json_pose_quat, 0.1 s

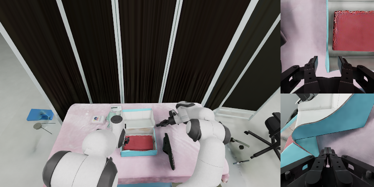R 601 -139 53, -9 90 -44, 79 -20 -58, 2. L 380 169 135, 0 0 -100, 5 -100 0, 42. Camera -106 48 1165, 70 -2 -71, 0 -100 2
{"right": {"position": [0.601, -0.139, 0.053], "rotation": [0.493, -0.750, -0.394, -0.197], "gripper": 0.002}, "left": {"position": [0.380, 0.169, 0.135], "rotation": [0.001, -1.000, -0.024, -0.002], "gripper": 0.042}}

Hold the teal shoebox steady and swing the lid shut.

{"right": {"position": [0.602, -0.115, 0.040], "rotation": [0.482, -0.758, -0.389, -0.203], "gripper": 0.000}, "left": {"position": [0.384, 0.171, 0.097], "rotation": [0.004, -1.000, -0.029, -0.001]}}
